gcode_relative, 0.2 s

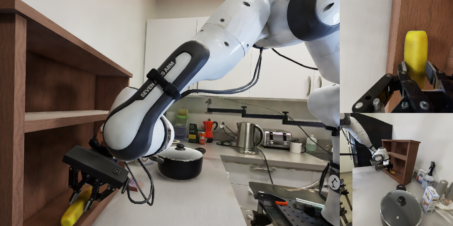R 730 151 81, 41 5 -91, 88 23 41, 34. Camera 424 530 354, 19 -98 -4, -98 -20 5

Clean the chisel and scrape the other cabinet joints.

G91 G1 X-0.1 Y0.2 Z-0.4 A0.0 B0.0 C0.0 S0.4
